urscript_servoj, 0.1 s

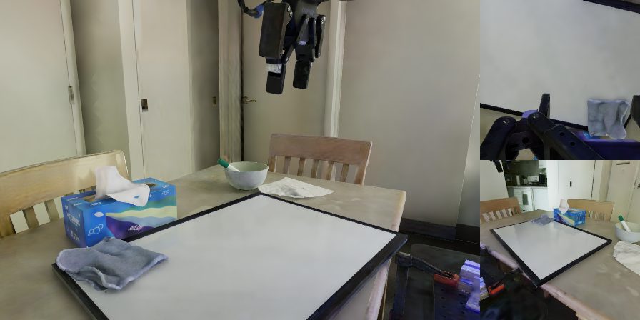R joints 2 -41 14 -157 2 125 14, 356 82 327, 16 -9 -98, 4 100 -9, 81. Camera 182 508 325, 50 -84 -21, -86 -51 0
servoj([0.0413, -0.7197, 0.2504, -2.7354, 0.0362, 2.1789, 0.2368])
rq_move(20)

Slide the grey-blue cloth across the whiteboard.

servoj([-0.0053, -0.5041, 0.2913, -2.6366, 0.0143, 2.2757, 0.2785])
rq_move(36)
